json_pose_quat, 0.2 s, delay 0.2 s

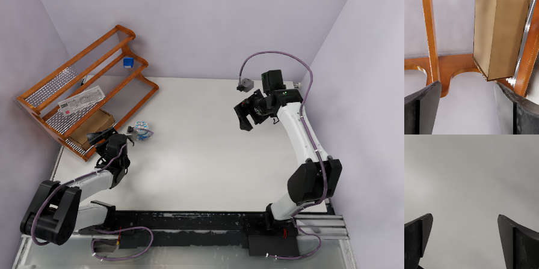R 348 -212 207, 40 37 -84, 68 -74 0, 80. L 292 378 126, 78 58 -26, -12 -27 -96, 63. Camera -184 1 969, 52 -4 -85, 0 -100 5
{"right": {"position": [0.348, -0.212, 0.207], "rotation": [0.101, -0.893, -0.349, -0.265], "gripper": 0.080}, "left": {"position": [0.292, 0.378, 0.126], "rotation": [0.522, -0.733, 0.304, -0.312], "gripper": 0.063}}

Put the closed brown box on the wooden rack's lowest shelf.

{"right": {"rotation": [0.101, -0.893, -0.349, -0.266]}, "left": {"position": [0.287, 0.376, 0.111], "rotation": [0.514, -0.740, 0.325, -0.287]}}
